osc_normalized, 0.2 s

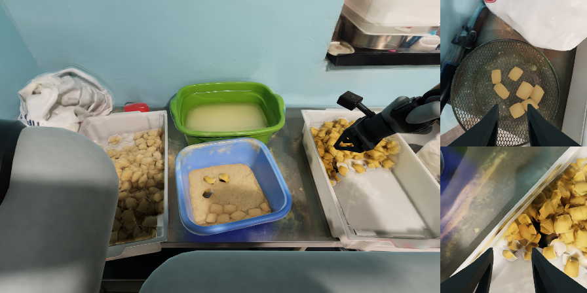R 491 -279 167, 37 32 -87, 65 -76 0, 37. L 341 598 164, 51 24 -83, 43 -90 0, 27. Base. Camera 62 59 585, 70 0 -71, 0 -100 1

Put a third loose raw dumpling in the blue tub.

[0.042, -0.369, -0.020, 0.002, -0.013, -0.125, 0.15, 0.000, 0.000, 0.000, 0.000, 0.000, 0.000, 0.35, 0.000, 0.000, 0.000]
